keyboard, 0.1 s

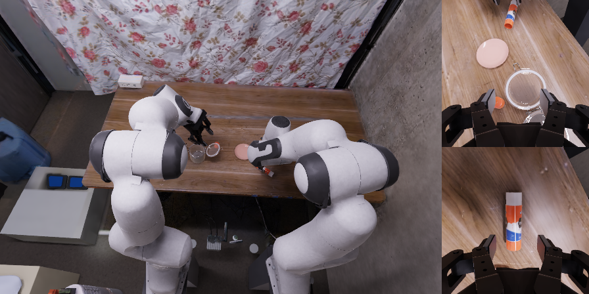R 227 1060 568, -2 100 0, -59 -1 -80, 52. L -46 978 654, 56 82 -12, -42 15 -90, 56. Camera 1141, 1 85 53, 100 -2 0

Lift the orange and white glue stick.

R> f4 L> d1 w2 e1 x1
